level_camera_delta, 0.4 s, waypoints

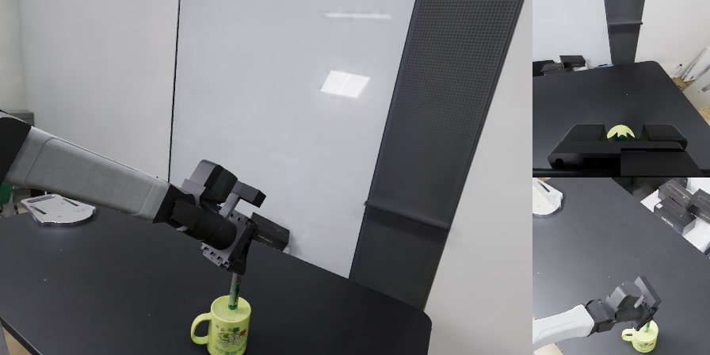R -8 368 581, 56 58 59, 72 0 -69, 14. Camera 559, 4 28 96, 99 -14 0

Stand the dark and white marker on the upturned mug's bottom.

R496504497502499499486
